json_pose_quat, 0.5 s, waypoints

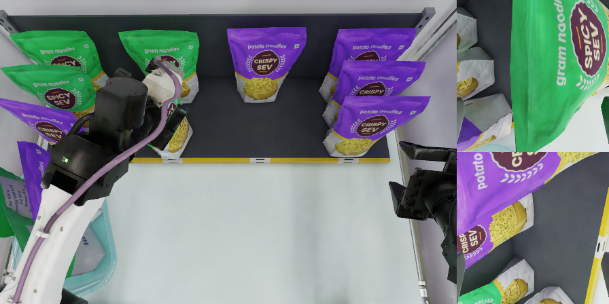R 352 -349 327, 69 -20 -70, -71 -2 -70, 84. L 459 165 336, 78 -4 -62, -37 -84 -41, 86. Camera 181 -22 902, 32 2 -95, 2 -100 -1
{"right": {"position": [0.352, -0.349, 0.327], "rotation": [0.200, -0.630, 0.671, -0.335], "gripper": 0.084}, "left": {"position": [0.459, 0.165, 0.336], "rotation": [0.106, -0.860, 0.266, -0.423], "gripper": 0.086}}

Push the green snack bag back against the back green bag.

{"right": {"position": [0.352, -0.349, 0.328], "gripper": 0.086}, "left": {"position": [0.478, 0.173, 0.306], "rotation": [0.036, -0.879, 0.245, -0.408]}}
